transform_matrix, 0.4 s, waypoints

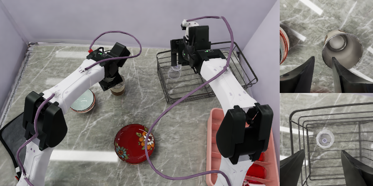R 550 -205 176, 74 14 -66, 19 -98 0, 70. L 455 94 96, 42 25 -87, 57 -82 4, 36. Camera 4 -38 827, 49 0 -87, 3 -100 2
right matrix: 0.647 0.185 0.740 0.550 0.120 -0.983 0.141 -0.205 0.753 -0.002 -0.658 0.176; gripper: 0.070
left matrix: 0.711 0.566 0.418 0.455 0.509 -0.824 0.249 0.094 0.485 0.036 -0.874 0.096; gripper: 0.036

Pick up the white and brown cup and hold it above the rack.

left matrix: 0.697 0.571 0.434 0.463 0.523 -0.819 0.237 0.095 0.491 0.062 -0.869 0.071
